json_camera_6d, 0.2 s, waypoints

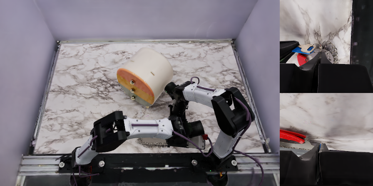R 162 178 976, -14 70 70, 98 18 2, 4. L 150 224 934, 23 39 89, -14 92 -37, 2. Camera 965, 0 -49 -87
{"right": {"position": [0.162, 0.178, 0.976], "rotation": [0.115, -0.686, 0.718, 0.983, 0.181, 0.015], "gripper": 0.004}, "left": {"position": [0.150, 0.224, 0.934], "rotation": [0.963, 0.043, -0.266, -0.142, 0.920, -0.366], "gripper": 0.002}}

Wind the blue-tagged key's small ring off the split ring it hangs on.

{"right": {"position": [0.164, 0.178, 0.973], "rotation": [0.116, -0.683, 0.721, 0.984, 0.178, 0.009], "gripper": 0.000}, "left": {"position": [0.143, 0.236, 0.939], "rotation": [0.972, 0.052, -0.227, -0.139, 0.911, -0.388], "gripper": 0.000}}
